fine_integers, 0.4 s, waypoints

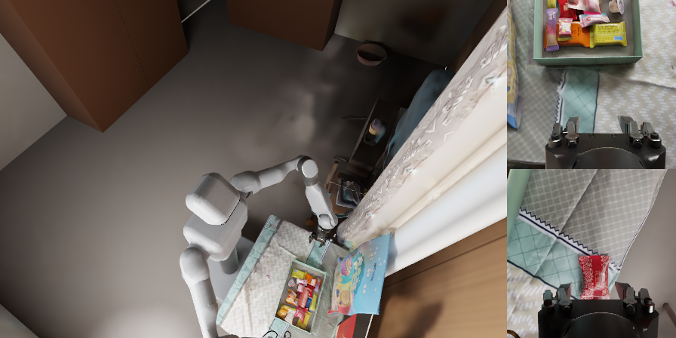R 454 -324 44, 0 2 -100, 43 -90 -2, 64. L 461 301 130, 0 -20 -98, -100 -8 2, 56. Camera 367 -347 1858, -25 47 -84, 88 47 0
45366,-32445,4442,-30496,-6859,-5,6358,46053,30141,13009,21963,-20237,2005,5608

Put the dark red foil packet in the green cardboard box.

45676,-32676,4207,-30537,-6827,-39,6350,46033,30146,12987,21993,-20113,2054,5654
